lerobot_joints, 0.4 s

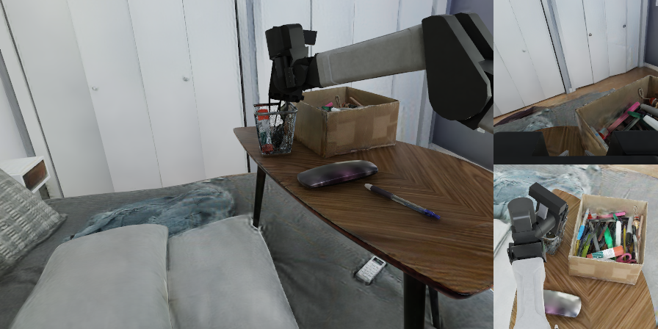R joints 19 158 145 1 42 19, 706 135 126, 90 -40 -16, -42 -89 -17, 17. Camera -58 474 304, 88 -26 -39, -31 -95 -6
{"j1.pos": 19.1, "j2.pos": 158.0, "j3.pos": 144.5, "j4.pos": 0.8, "j5.pos": 42.3, "j6.pos": 18.5, "grip.pos": 23}

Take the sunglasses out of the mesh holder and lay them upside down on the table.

{"j1.pos": 19.7, "j2.pos": 153.6, "j3.pos": 141.8, "j4.pos": 6.0, "j5.pos": 43.7, "j6.pos": 13.6, "grip.pos": 3}
